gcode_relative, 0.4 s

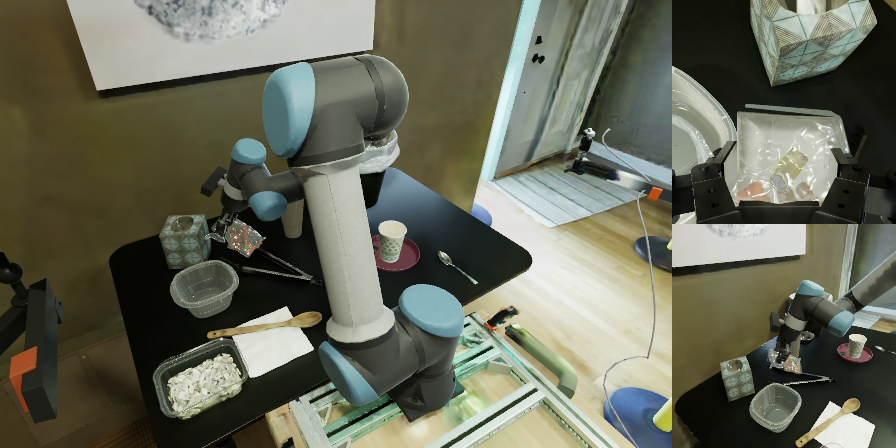R 599 225 186, 36 23 -91, 73 -67 12, 57. Camera -355 387 852, 72 -39 -58, -47 -88 1

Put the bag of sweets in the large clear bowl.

G91 G1 X-36.2 Y94.5 Z-7.5 A6.4 B0.7 C-1.2 S16.5
